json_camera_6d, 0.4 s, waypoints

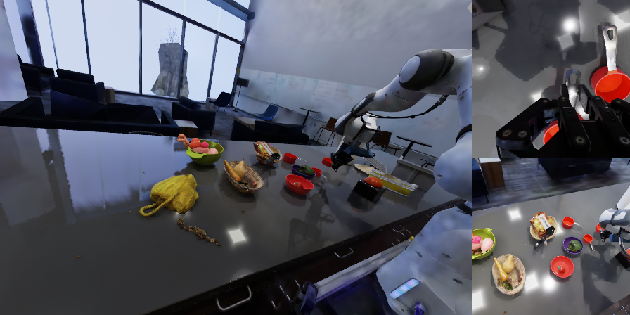R 612 57 1053, -20 81 54, -98 -18 -8, 18. Camera 425, 22 -89 -40
{"arm": {"position": [0.612, 0.057, 1.053], "rotation": [-0.032, 0.550, -0.834, -0.980, -0.183, -0.084], "gripper": 0.018}}

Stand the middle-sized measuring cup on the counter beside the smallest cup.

{"arm": {"position": [0.628, 0.100, 1.039], "rotation": [-0.104, 0.556, -0.825, -0.974, -0.223, -0.027], "gripper": 0.000}}
